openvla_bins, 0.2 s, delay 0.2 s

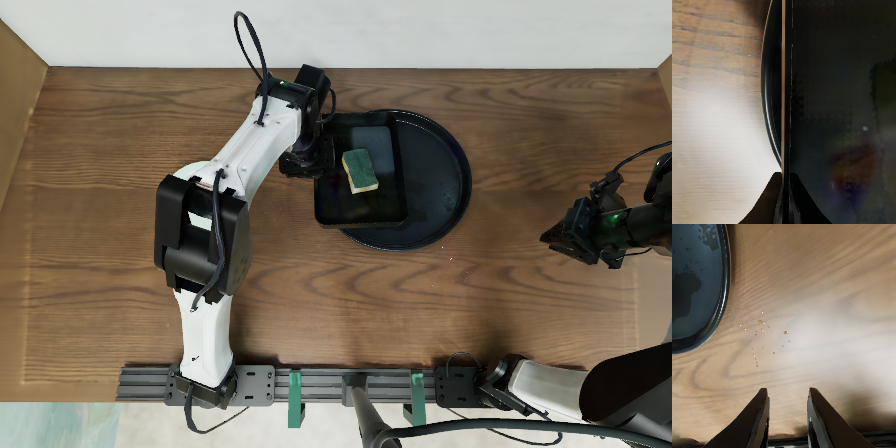R 368 29 630, -30 18 94, 80 58 15, 19. L -44 -104 765, 15 31 94, 99 -10 -12, 3. Camera 787, 0 -32 -95

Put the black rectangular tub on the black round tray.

128 128 128 128 128 128 55 149 121 133 129 129 131 0
